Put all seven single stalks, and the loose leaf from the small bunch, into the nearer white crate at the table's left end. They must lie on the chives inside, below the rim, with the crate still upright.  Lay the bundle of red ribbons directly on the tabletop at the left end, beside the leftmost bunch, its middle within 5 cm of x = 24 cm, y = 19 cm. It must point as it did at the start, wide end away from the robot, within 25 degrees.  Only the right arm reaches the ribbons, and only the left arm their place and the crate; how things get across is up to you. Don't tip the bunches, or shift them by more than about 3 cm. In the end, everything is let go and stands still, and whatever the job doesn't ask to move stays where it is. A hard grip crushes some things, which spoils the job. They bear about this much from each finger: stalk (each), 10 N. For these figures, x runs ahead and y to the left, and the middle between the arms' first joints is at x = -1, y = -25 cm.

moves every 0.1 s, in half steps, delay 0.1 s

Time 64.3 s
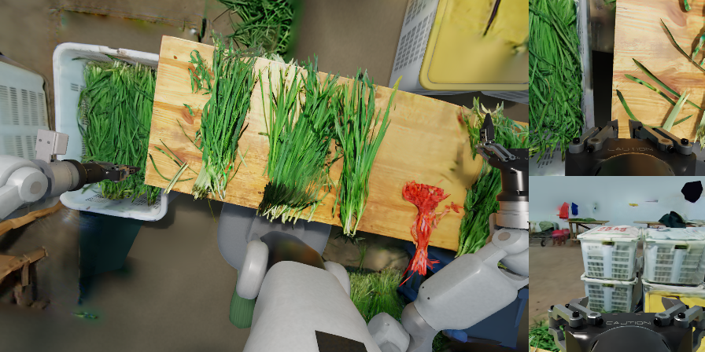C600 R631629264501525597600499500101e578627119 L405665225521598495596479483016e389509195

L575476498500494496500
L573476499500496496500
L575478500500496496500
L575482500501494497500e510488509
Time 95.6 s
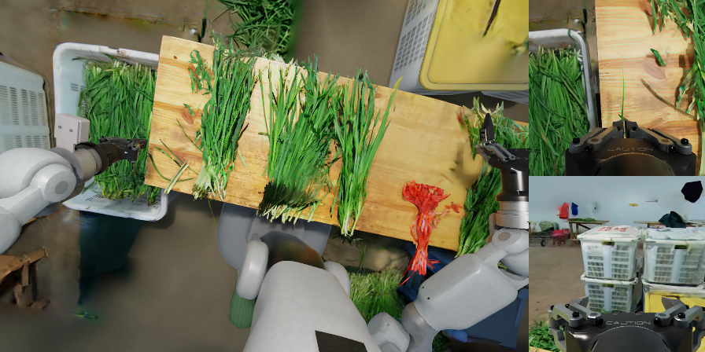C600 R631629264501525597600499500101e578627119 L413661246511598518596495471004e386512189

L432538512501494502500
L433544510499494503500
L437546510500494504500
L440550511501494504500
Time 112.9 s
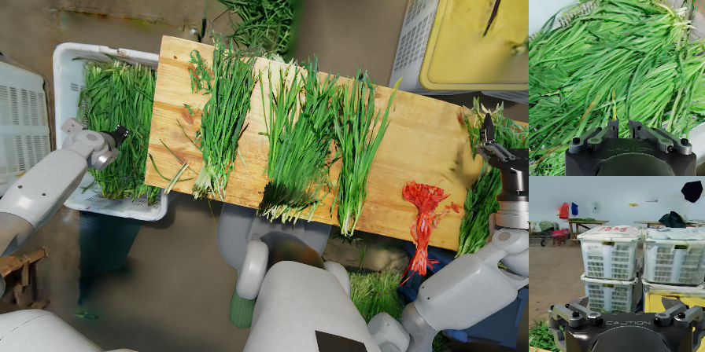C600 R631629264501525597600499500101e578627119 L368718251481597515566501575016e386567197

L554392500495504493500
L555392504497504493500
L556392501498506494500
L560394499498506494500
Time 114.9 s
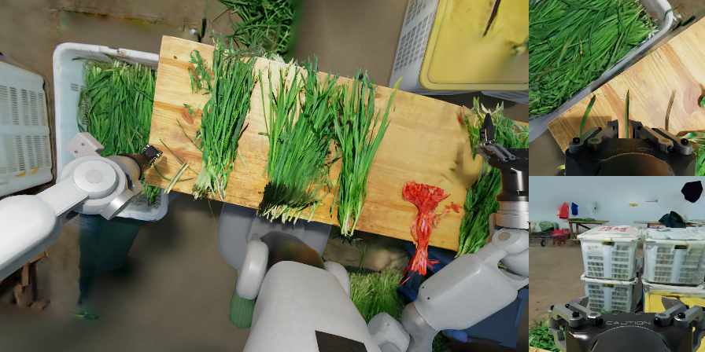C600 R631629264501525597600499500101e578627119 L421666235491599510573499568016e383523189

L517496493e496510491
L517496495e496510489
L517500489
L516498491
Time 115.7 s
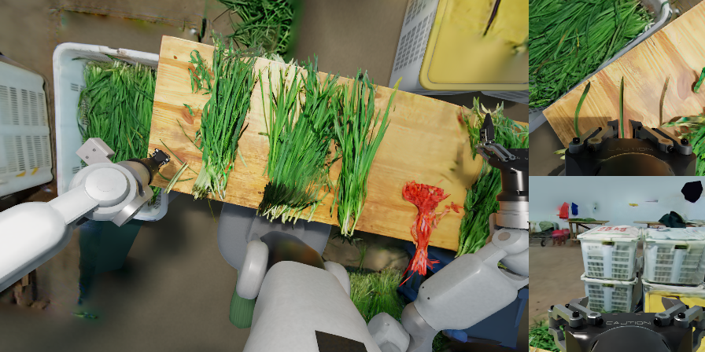C600 R631629264501525597600499500101e578627119 L427665233492599510574499567016e382526189

hold
L503522497
L505542496503498501500
L500538494
L498530494
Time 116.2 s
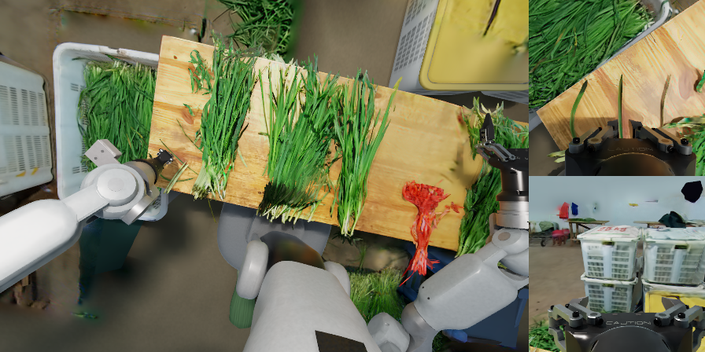C600 R631629264501525597600499500101e578627119 L427669233491599512574498568016e382529190

L496528500
L497528497
L497524499
L497520499
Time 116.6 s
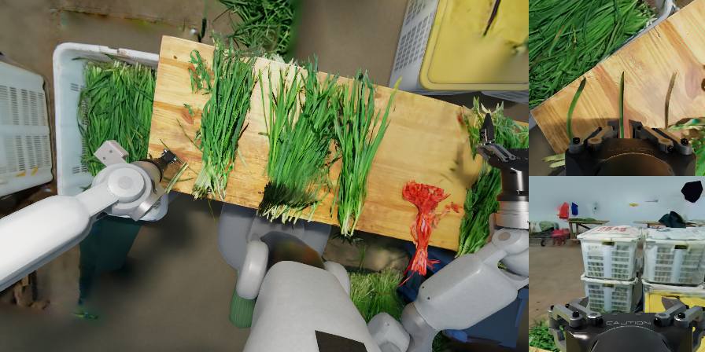C600 R631629264501525597600499500101e578627119 L427675233491599512573498568016e382534192

L497516499
L496514500
L497514499
L497512499
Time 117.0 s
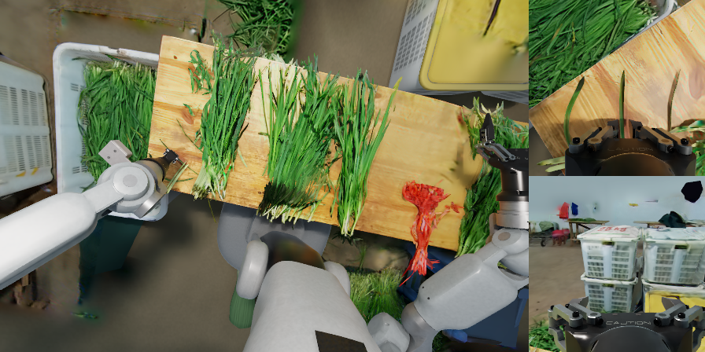C600 R631629264501525597600499500101e578627119 L427678233491599512573498568016e382537193

L497512499
L497508499
L497504499
hold
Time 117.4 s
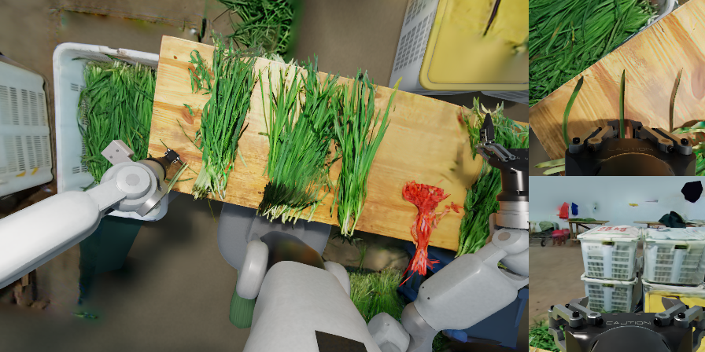C600 R631629264501525597600499500101e578627119 L427679233491599512573498568016e382539193

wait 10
L497502499500498500490
L497502499500498500490
L497502497498500501494
hold
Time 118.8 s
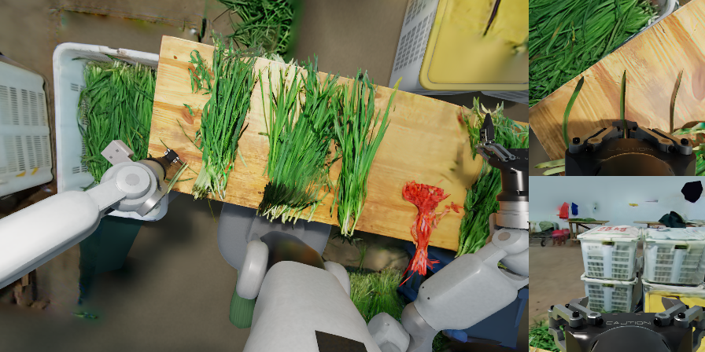C600 R631629264501525597600499500101e578627119 L427680233491599512573498568004e382539193

hold
hold
L484492519
L468484539
L452476558
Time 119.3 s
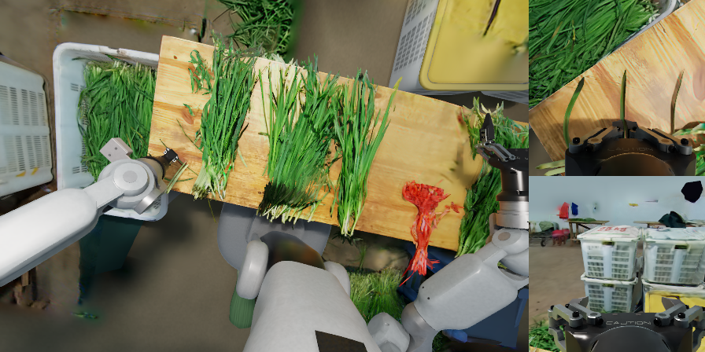C600 R631629264501525597600499500101e578627119 L426679234492599510573499568004e382538193

L453476560
L459480553
L469444545
L472408537
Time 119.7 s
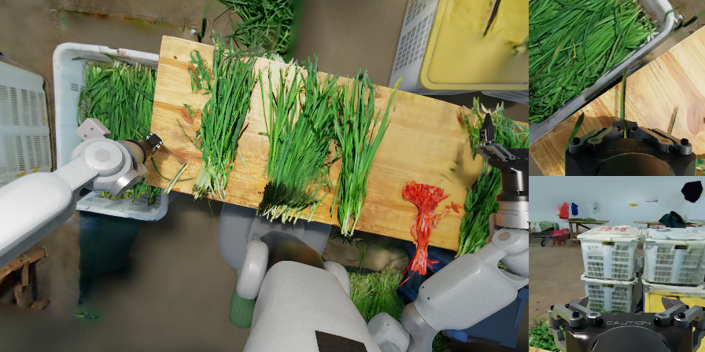C600 R631629264501525597600499500101e578627119 L418674243491599510573500568004e382535191

L486432529
L500476511
L506498500
L503498501
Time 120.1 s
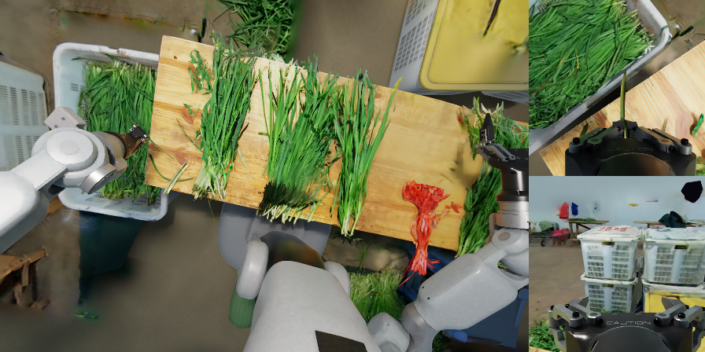C600 R631629264501525597600499500101e578627119 L415664247491599511573499568004e382528189

hold
L503498501
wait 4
L470502501
L440504501
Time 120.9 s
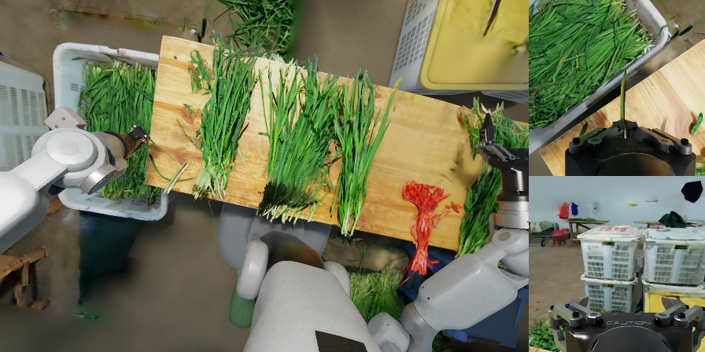C600 R631629264501525597600499500101e578627119 L415664247491599511573499568004e382527189

L417508497
L418508499
L418506499
L416504499499500503500
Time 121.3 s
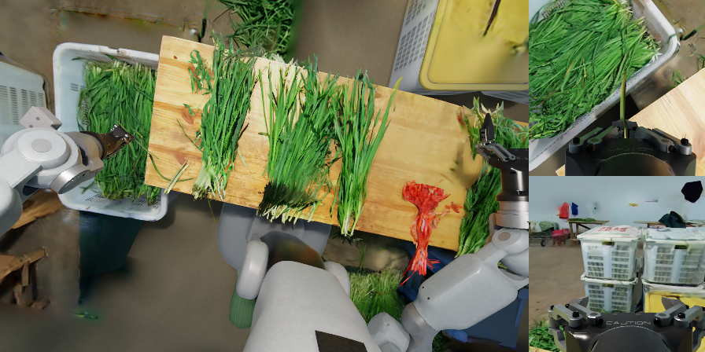C600 R631629264501525597600499500101e578627119 L402665248492599511573498568004e383523187

L418508499
L418510499
L419510498
L428528497e494524502
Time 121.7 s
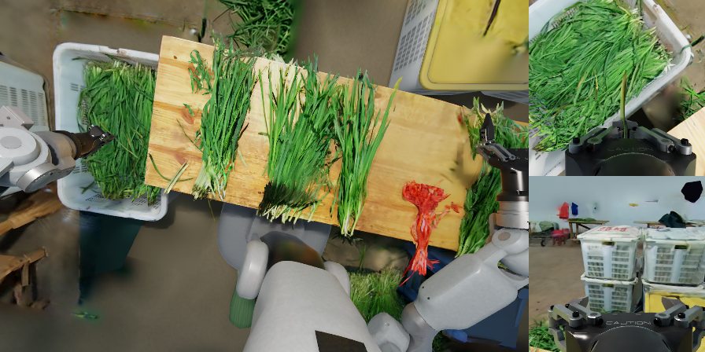C600 R631629264501525597600499500101e578627119 L387667248492599511574498567004e383522187

L438548495e492542507
L449558492496498501500
L455560495
L461566494
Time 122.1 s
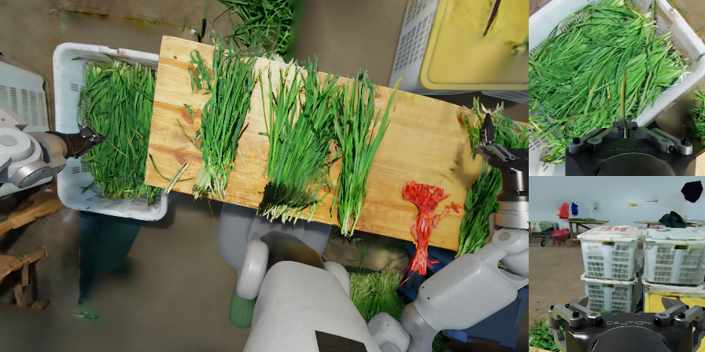C600 R631629264501525597600499500101e578627119 L376676248491599510574499568004e382528189

L465570488
L466570490
L468570491
L470570490500500504500
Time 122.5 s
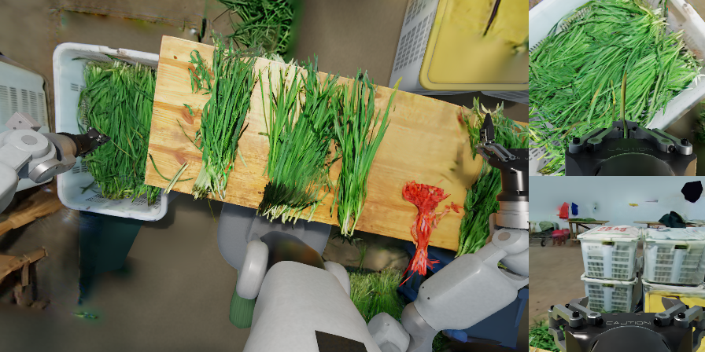C600 R631629264501525597600499500101e578627119 L371689247492599510573499568004e382539193

L472570490
L477572490
L476572488
L476572488
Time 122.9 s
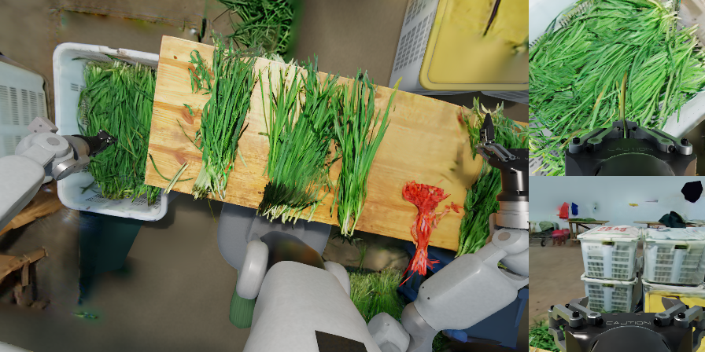C600 R631629264501525597600499500101e578627119 L367703245490599510574500568004e383551196

L476572488
L478572487
L478572487
L478572487500498504500
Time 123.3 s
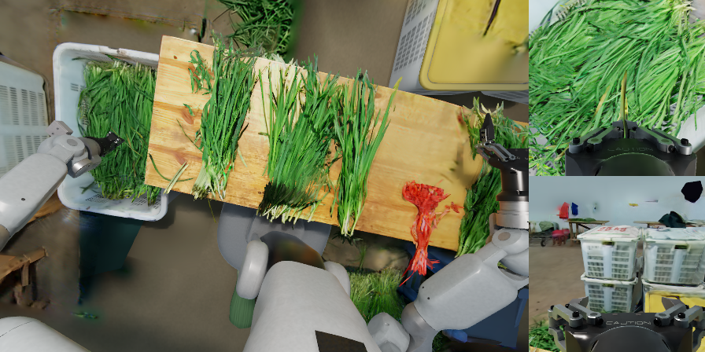C600 R631629264501525597600499500101e578627119 L364718244490599511574500568004e386564198

L478566489
L484542491
L484532493e514540492
L486534493e516542491
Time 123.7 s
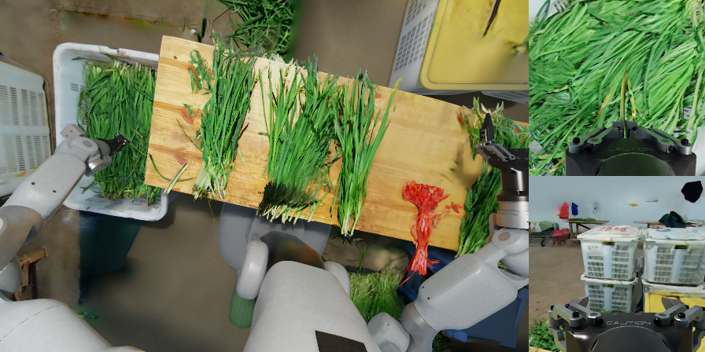C600 R631629264501525597600499500101e578627119 L362729243489599510573501568004e390576199

L495536493
L490526496
L490520496
L492518497
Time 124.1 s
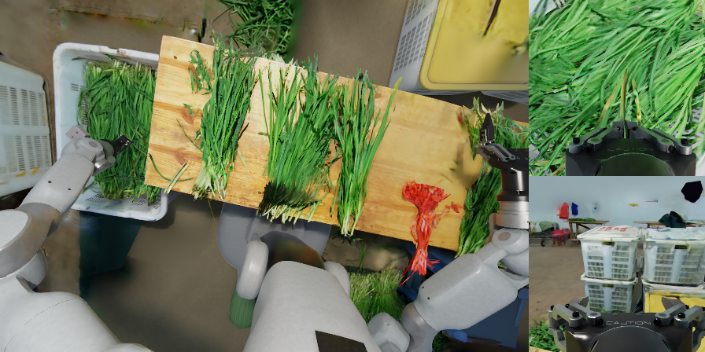C600 R631629264501525597600499500101e578627119 L361735242489599510573501568004e393583199

L494518496
L494516496
L494516496
L497514497
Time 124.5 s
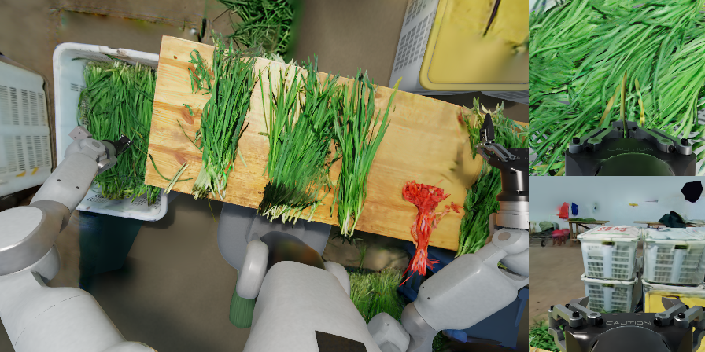C600 R631629264501525597600499500101e578627119 L360738242489599510573501568004e395586199

L497508497
L497502497
hold
hold
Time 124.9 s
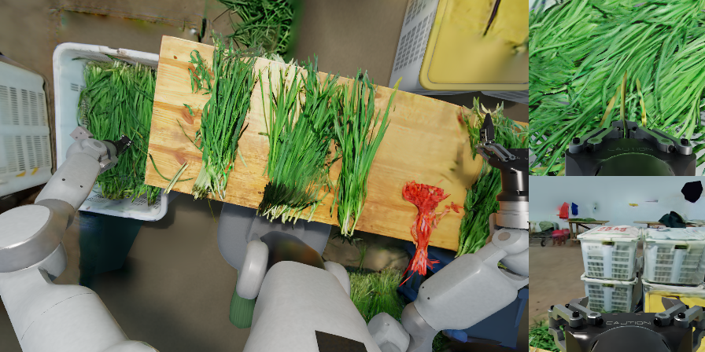C600 R631629264501525597600499500101e578627119 L360740242489599510573501569004e397588199

hold
L499498498500500500512
L499496498500500500512
L515458505500502500509
L532420511497502499500
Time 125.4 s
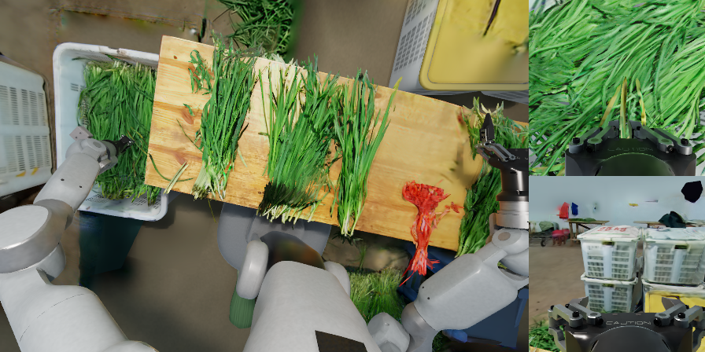C600 R631629264501525597600499500101e578627119 L360738241488599510573502568014e395585199

L549400519498504494500
L564402520497506493500
L563402518498506494500
L562402520500504494500
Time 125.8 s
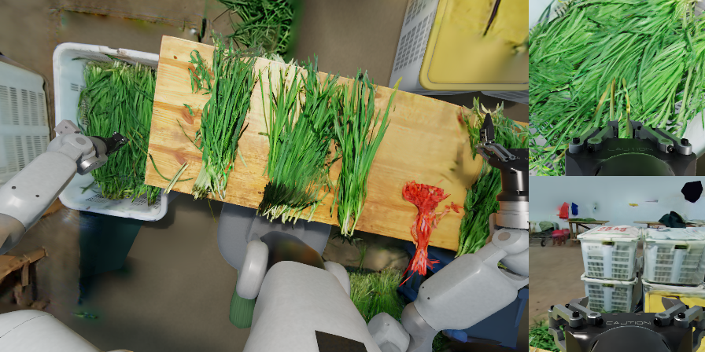C600 R631629264501525597600499500101e578627119 L366718244489599508575503566015e386565198

L563402518498504494500
L561400517498506494500
L565402517498506494500
L564404513498506494500
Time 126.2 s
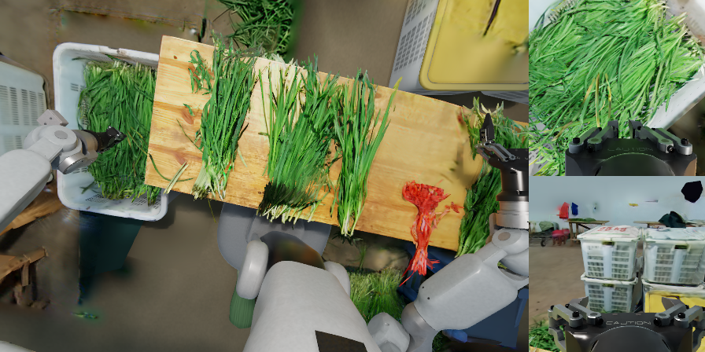C600 R631629264501525597600499500101e578627119 L376698248492599507576502564015e382548195

L571406517500506494500
L570406513499506496500
L580410511499508496500
L584416511500508496500
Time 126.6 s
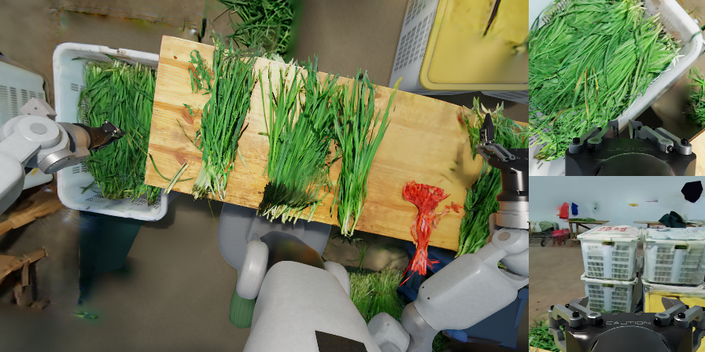C600 R631629264501525597600499500101e578627119 L388679250494600506579501562015e381535191

L582438506500508496500
L576456502501508497500
L566468499499506498500
L570478498501506497500
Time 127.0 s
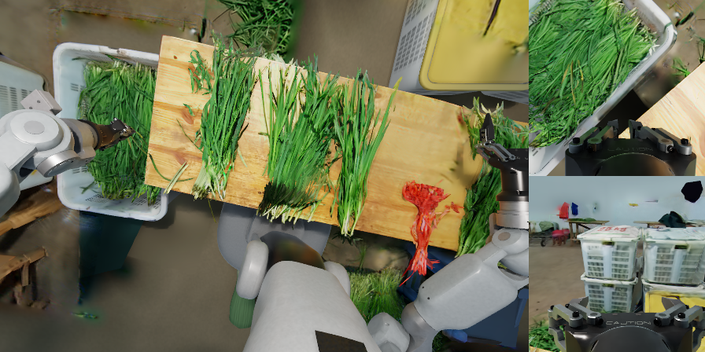C600 R631629264501525597600499500101e578627119 L403667251496600506582500558015e381529189

L574486496504508499500
L572492492501508497500
L575492494501508497500
L573494494501506497500
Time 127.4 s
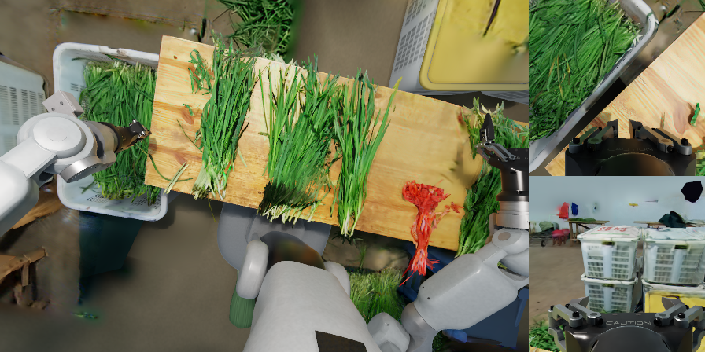C600 R631629264501525597600499500101e578627119 L416665250497600507584499554015e381531189

L571496493501506497500
L544496497
L536498498502504499500
L534500499
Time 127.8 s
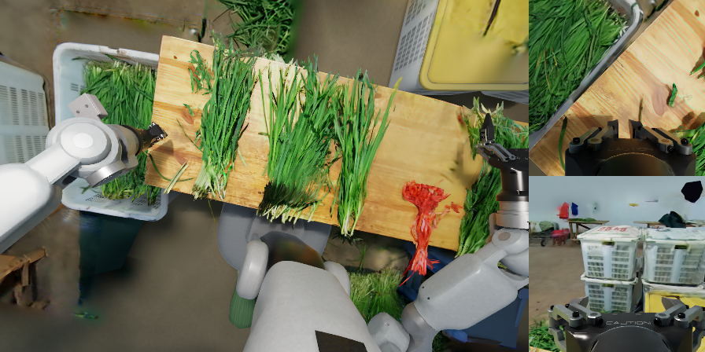C600 R631629264501525597600499500101e578627119 L427664249497600508586498552015e381534190

L537500496501504497500
L530500499
L523500499
L522500500500502500500
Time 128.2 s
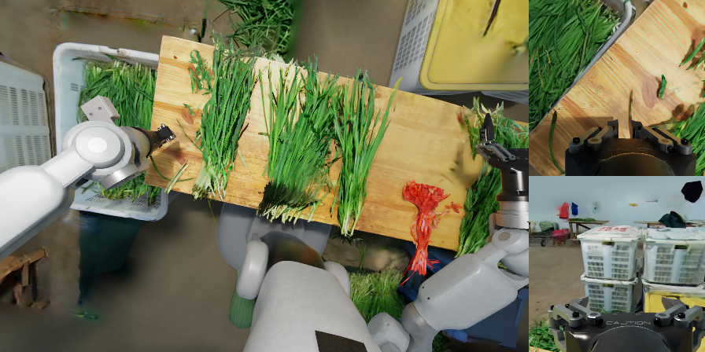C600 R631629264501525597600499500101e578627119 L432664248498600508586498550015e381537191

L519500499
L520500501
L519498499502502499500
L515498500
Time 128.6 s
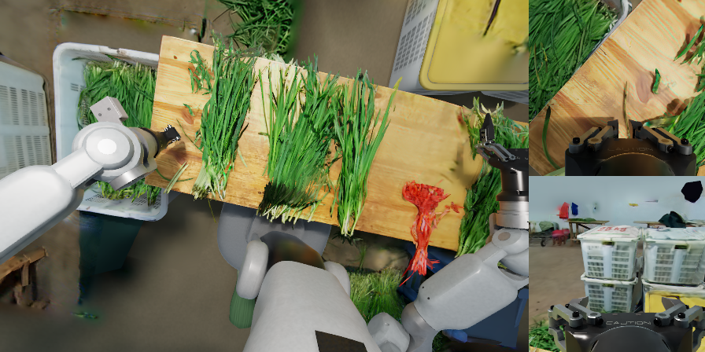C600 R631629264501525597600499500101e578627119 L435665247498600508587498550015e381539192

L509500501
hold
hold
hold
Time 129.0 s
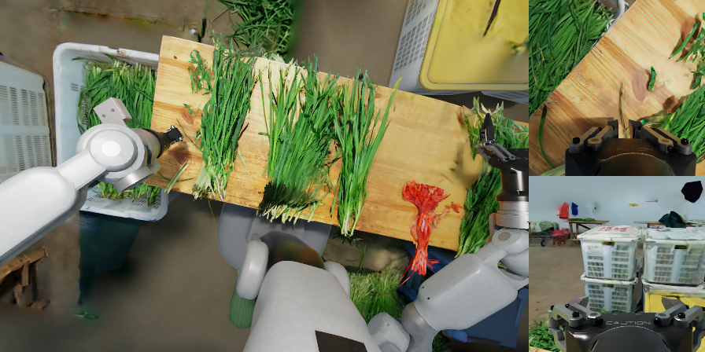C600 R631629264501525597600499500101e578627119 L437665247498600509587497549015e382540193

hold
L503520501501492502500
L504540499501486504500
L503534492501490502500
L500528494
L497528499500496500500
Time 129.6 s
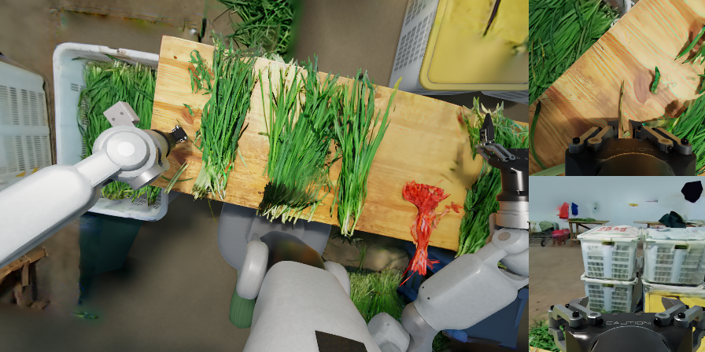C600 R631629264501525597600499500101e578627119 L438670248496599510584498554015e382545195

L499532496
L497526499
L499520496
L499512496
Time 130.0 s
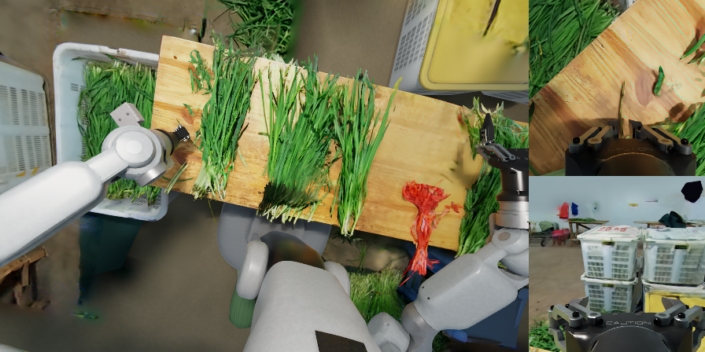C600 R631629264501525597600499500101e578627119 L438675248496599510583498556015e382548196

L499512496
L499514498
L499516496
L499514496
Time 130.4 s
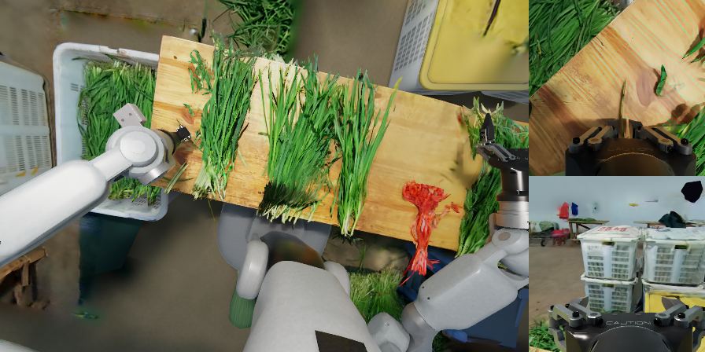C600 R631629264501525597600499500101e578627119 L438677248496599510583498556015e383550196

L499512496
L499508498
L499504498
L499502496
